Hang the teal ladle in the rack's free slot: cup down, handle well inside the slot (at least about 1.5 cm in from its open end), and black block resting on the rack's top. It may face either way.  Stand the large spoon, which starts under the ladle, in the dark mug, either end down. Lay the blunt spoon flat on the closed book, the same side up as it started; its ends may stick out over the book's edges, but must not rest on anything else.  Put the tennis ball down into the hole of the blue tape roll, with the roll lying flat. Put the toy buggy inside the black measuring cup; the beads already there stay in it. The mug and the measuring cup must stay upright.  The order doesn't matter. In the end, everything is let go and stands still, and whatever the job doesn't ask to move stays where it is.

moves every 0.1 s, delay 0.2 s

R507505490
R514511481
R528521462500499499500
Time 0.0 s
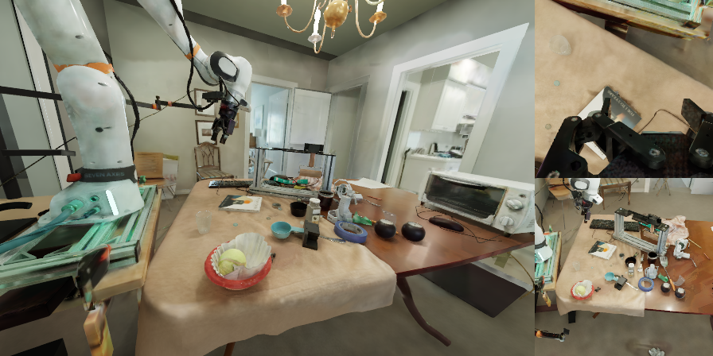C514 R446514435471595485436492576088e381401376

R540531446501497498500
R547539435502496497492
R549542431502495496492
R549544431502494496490
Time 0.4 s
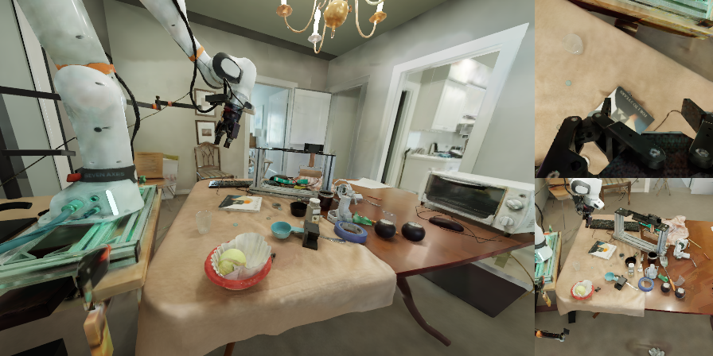C514 R454519425472595485435493576087e383401376

R548544433502493495500
R548544434502493495491
R548545434501493495500
R549546434501493496492
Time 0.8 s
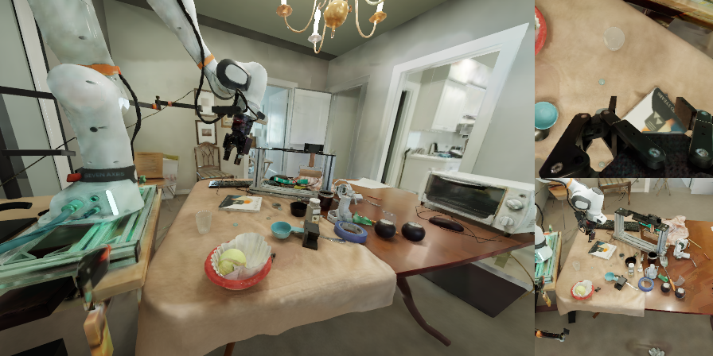C514 R469531405477596486432494573075e391401377

R549547434501493496500
R551547434500493496493
R554548434500493496500
R554548435500493496493
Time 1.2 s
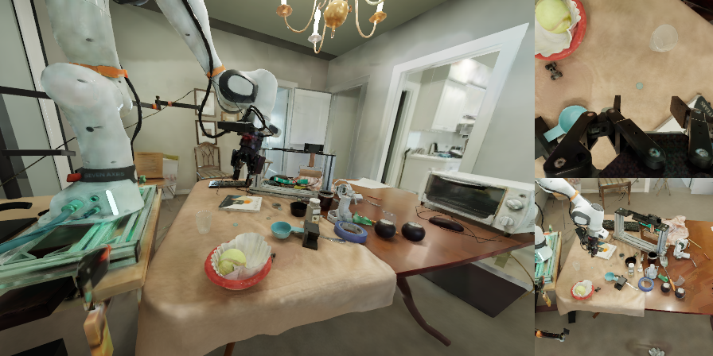C514 R482544385482598487428496569065e403404378

R554548436500493496500
R548545444500494497500
R544541451500496498500
R536533464
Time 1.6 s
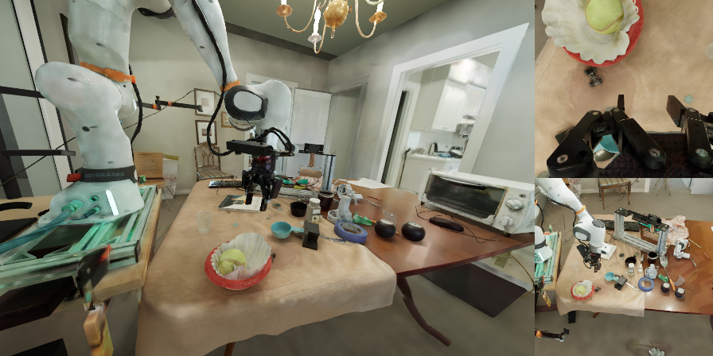C514 R496557366487598486423499564058e419410379

R530525473
R521516485
R514508494
R509503499
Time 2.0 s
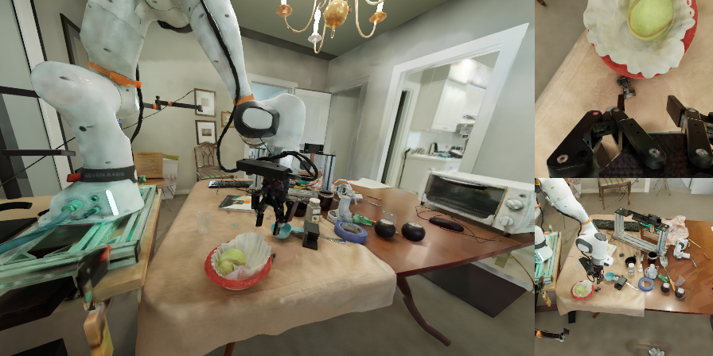C514 R504566354488598485422500563057e431417378

R506501501
R504500501
R503501501
R503501501
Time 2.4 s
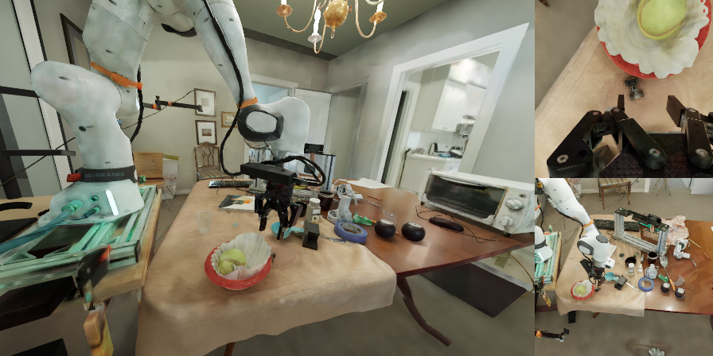C514 R506567353488598485422500562057e434419378

R502501500
hold
hold
hold
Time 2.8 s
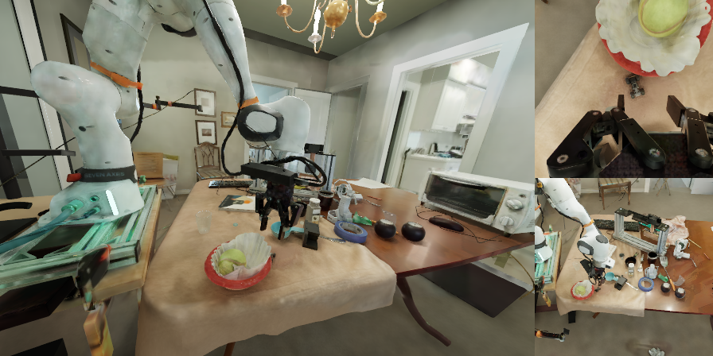C514 R507567353489598486422500562057e434419378

hold
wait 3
R501502500499496501500
R502504500498493502500
R502506500496489503500
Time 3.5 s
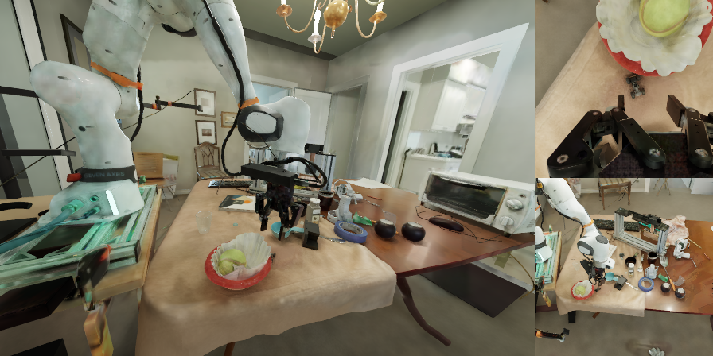C514 R507568353489598486421500562057e434419378

R502507499494486503500
R501514496494488503495
R501522495495490502495
R500527492496494502500
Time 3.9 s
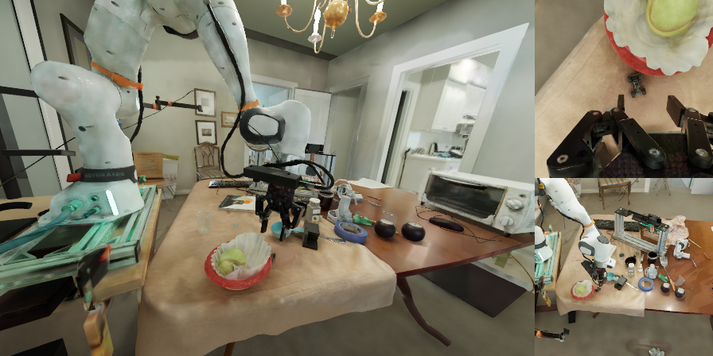C514 R508569353489598484416499555057e436421378

R499529490496496501500
R499526490497497501500
R500521490497497501500
R500515490497498500500
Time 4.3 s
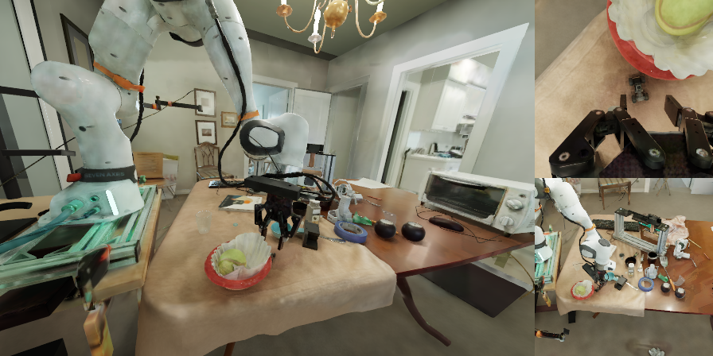C514 R507577353488598481414499550052e440424379

R501511491
R501507493
R500505494
R500502494
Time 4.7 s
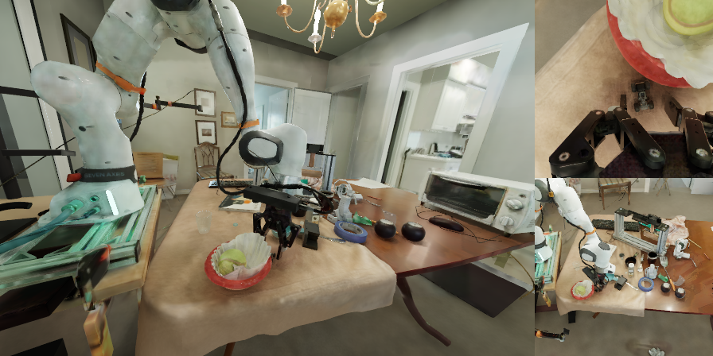C514 R507582352488597481413499550052e443428380

R500500495
R500499495
R500498495
R500498495498499500460
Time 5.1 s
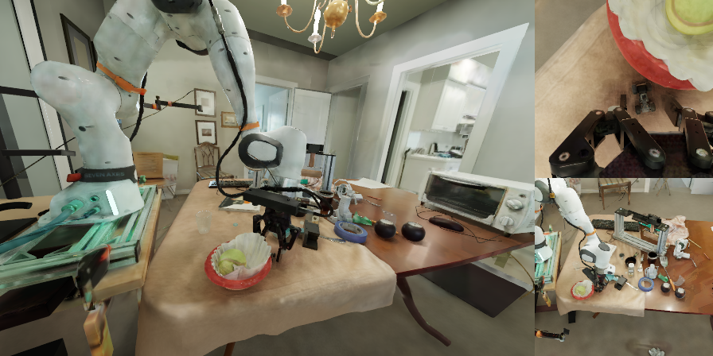C514 R507584351488597480413499550052e444429380

R500499495498499500460
R500499496499500500460
R497497497499500500460
R497498497499500501470
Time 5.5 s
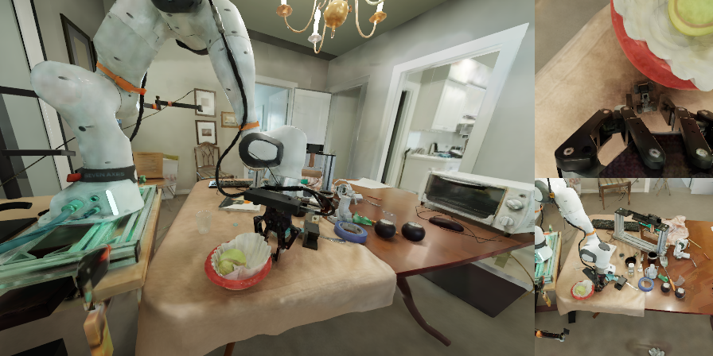C514 R507583351488597480413500548035e444429380

R496498498499500501477
R496499499499500501477
R496499499499500501477
R496499499
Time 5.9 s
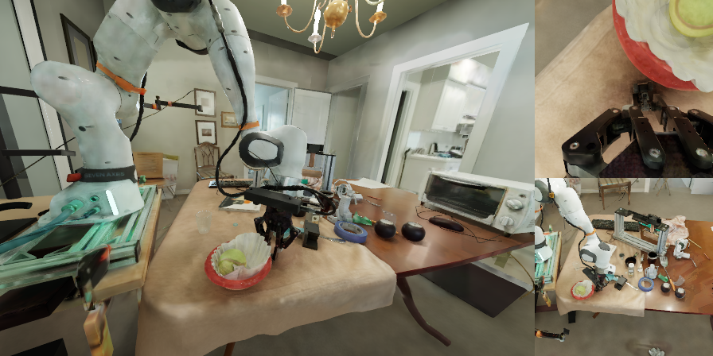C514 R507583351489597480412500548023e444429380

R496499499
R496499499
R497499500
R498487503
R500475506
R503456513
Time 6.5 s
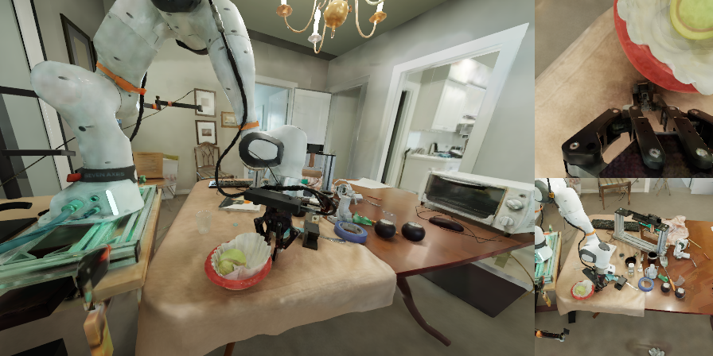C514 R507583350489597479412500548023e444428380

R506439519
R510433530500502500490
R513434539501504500490
R517446550501509500490
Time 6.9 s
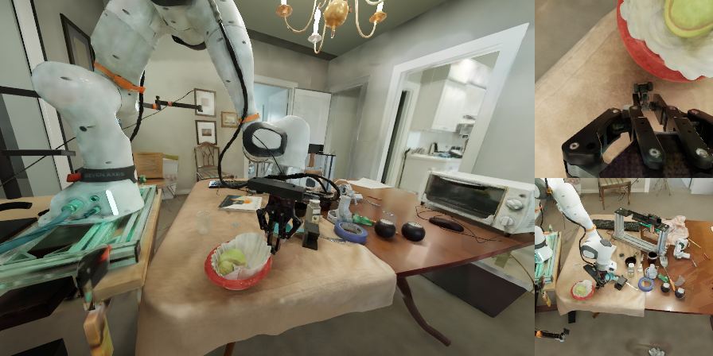C514 R509574353488597478412500548023e440424381

R520459558501514500490
R525474568502520500490
R528484575503523500490
R531493579503525501490
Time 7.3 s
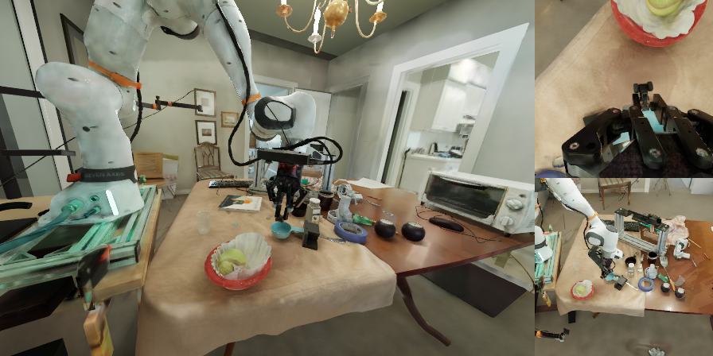C514 R515559366488597479416502555023e433418384

R534501580502526501490
R537510580502527502490
R539516581502528502490
R539522579502527503490
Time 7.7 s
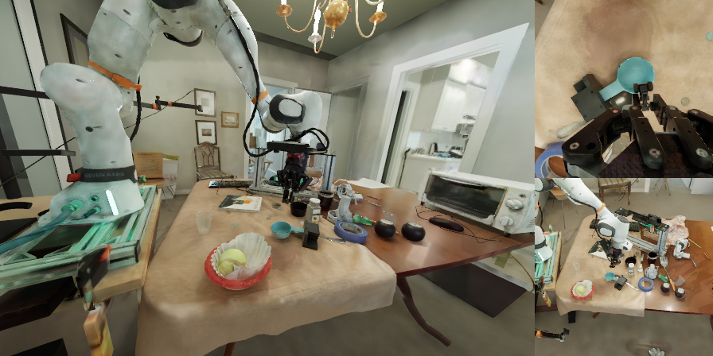C514 R522554388485597483431502573023e435422390

R538525577501526503490
R534525569501522503490
R531524562502518503490
R525520550502512503490
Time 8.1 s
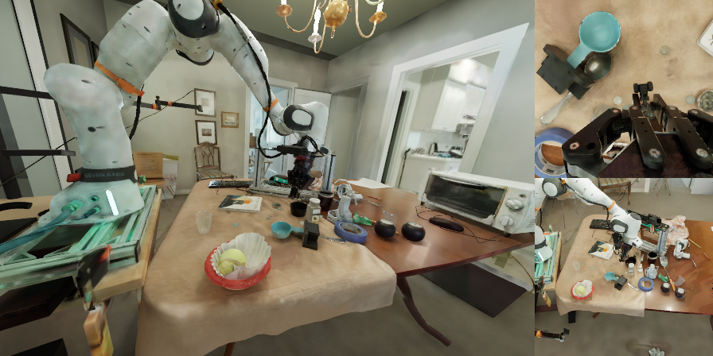C514 R531559409481597487452503588023e443432398

R520516540503508503490
R514510527503505503490
R508505518503503502490
R504502513503502502490
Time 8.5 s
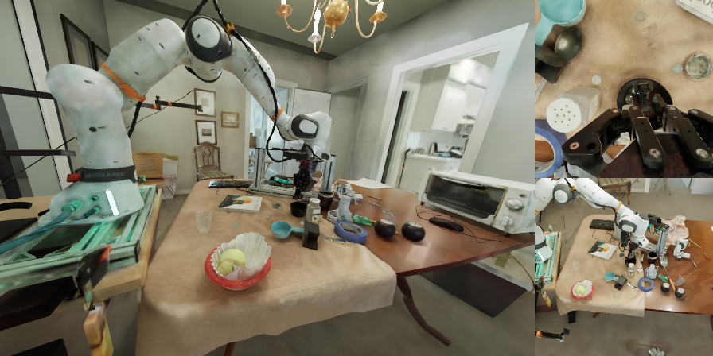C514 R538564422479597488462503592023e448442404

R501500511503502503490
R499500510504502503490
R499500510504502503490
R500501508503502502490
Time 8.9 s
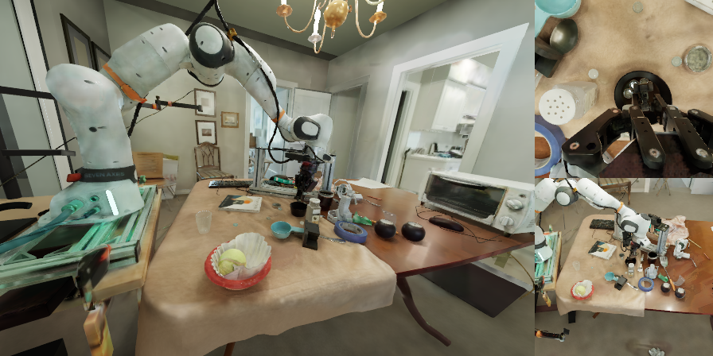C514 R540565423479597488463503593023e450445405

R500502505
R500502503
hold
hold
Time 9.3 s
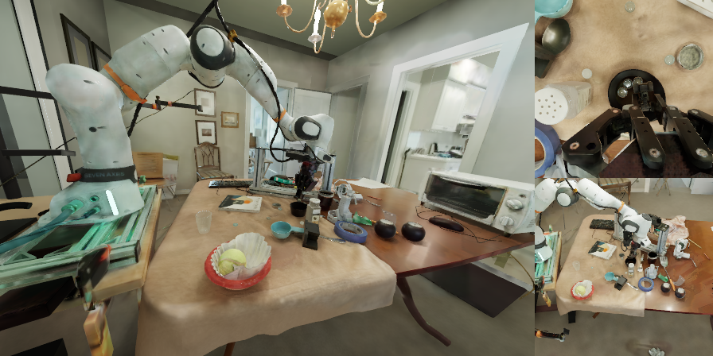C514 R540565426477597491464501593023e450447405

hold
hold
hold
hold
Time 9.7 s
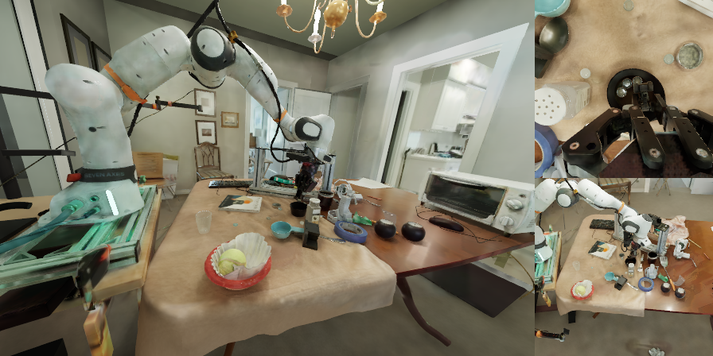C514 R540566426477597491465500594023e451447404

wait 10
R501509500
R503520500
R503529500
R504536501
R507536502
R510533503
R511526503501500497490
